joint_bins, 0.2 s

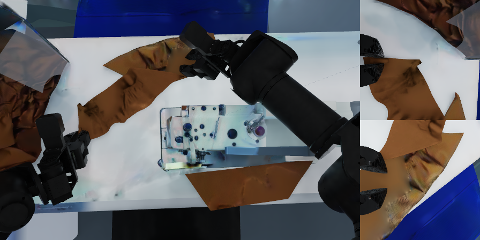R joints -71 -15 95 -50 -56 32 24, 594 -20 17, 26 44 -86, 87 -49 1, 27. L joints 7 50 -17 -118 90 39 59, 375 289 19, 47 9 -88, 15 -99 -2, 9. Camera 321 20 862, 11 -3 -99, 0 -100 3

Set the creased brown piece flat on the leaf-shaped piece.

128 125 128 121 127 130 124 76 128 128 128 128 128 128 128 0
